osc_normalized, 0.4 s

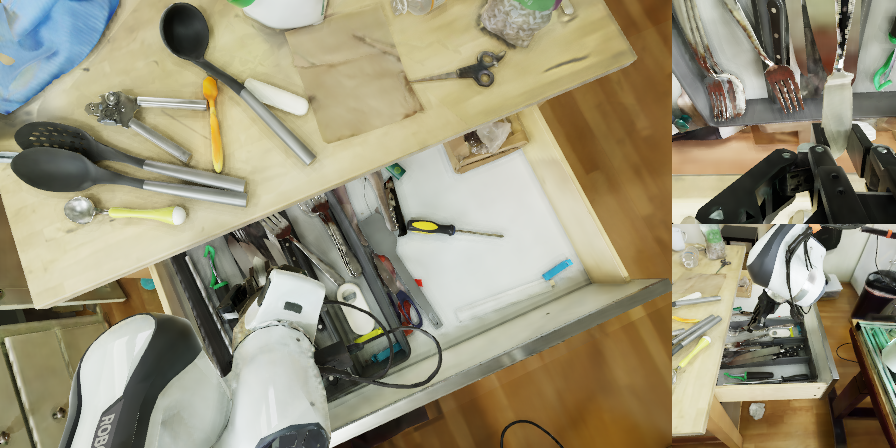R 595 -53 -11, 52 6 -85, -7 100 3, 22. Camera 533 -155 622, 15 -5 -99, -32 -95 0

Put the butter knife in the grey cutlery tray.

[0.004, 0.189, -0.410, 0.001, 0.006, -0.005, 1.00]
